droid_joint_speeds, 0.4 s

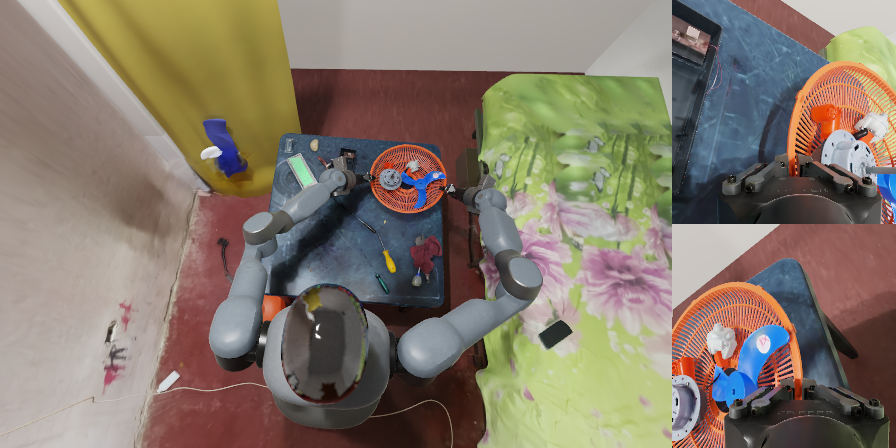R joints 6 36 -62 50 119 -37 -6, 657 -422 96, 51 33 -79, -21 -85 -49, 8. L joints 1 -86 49 -39 -119 25 -13, 698 -137 65, 43 -58 -69, -1 -76 65, 10. Camera 29 -10 1380, 32 2 -95, 8 -100 1

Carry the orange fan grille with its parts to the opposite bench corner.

[0.02, -0.17, 0.02, 0.37, 0.12, 0.07, 0.24, 1.00, 0.02, 0.26, -0.04, -0.44, -0.07, -0.05, -0.20, 1.00]
